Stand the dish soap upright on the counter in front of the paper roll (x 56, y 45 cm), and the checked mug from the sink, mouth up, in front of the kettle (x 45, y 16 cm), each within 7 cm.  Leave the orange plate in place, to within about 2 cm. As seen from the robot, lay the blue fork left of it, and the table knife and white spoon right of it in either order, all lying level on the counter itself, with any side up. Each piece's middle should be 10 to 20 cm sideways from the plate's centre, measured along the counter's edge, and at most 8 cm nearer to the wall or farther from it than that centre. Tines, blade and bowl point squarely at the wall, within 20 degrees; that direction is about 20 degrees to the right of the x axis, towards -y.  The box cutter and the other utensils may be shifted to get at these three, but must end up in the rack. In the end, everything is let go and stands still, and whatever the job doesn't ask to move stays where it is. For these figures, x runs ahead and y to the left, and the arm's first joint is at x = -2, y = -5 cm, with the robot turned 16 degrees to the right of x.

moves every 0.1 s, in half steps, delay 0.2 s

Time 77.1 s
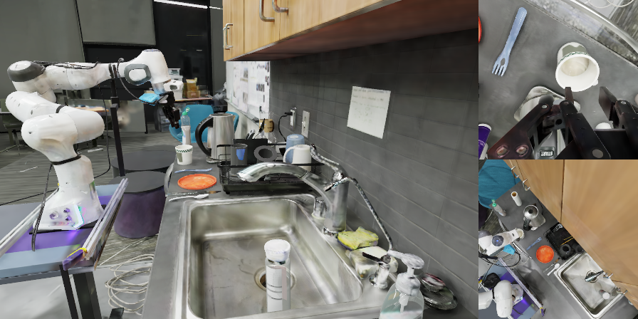C517 R424559576517597519437496578036e298511531

hold
hold
hold
hold
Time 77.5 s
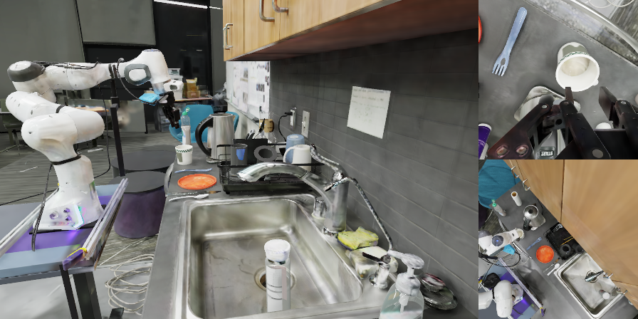C517 R424559576517597519437496578036e298511531

hold
hold
hold
hold
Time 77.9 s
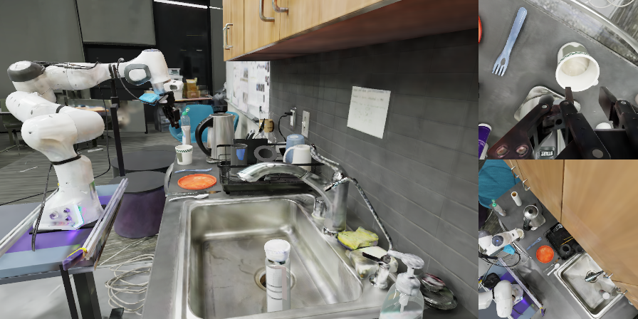C517 R424559576517597519437496578036e298511531

hold
hold
hold
